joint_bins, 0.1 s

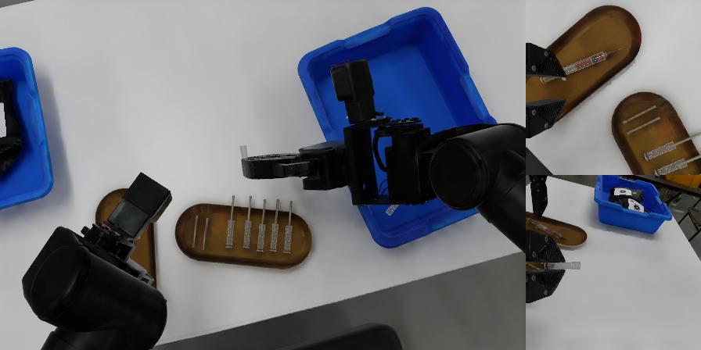R joints -25 -27 42 -69 -76 40 8, 440 -38 111, 30 70 -64, 15 -70 -70, 8. L joints -19 18 -45 -88 -22 80 -46, 345 171 49, 2 -2 -100, -75 -66 0, 26. Camera 255 -4 1021, 18 -5 -98, -25 -97 0

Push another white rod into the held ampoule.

128 128 128 128 128 128 128 0 117 138 103 126 122 102 119 55
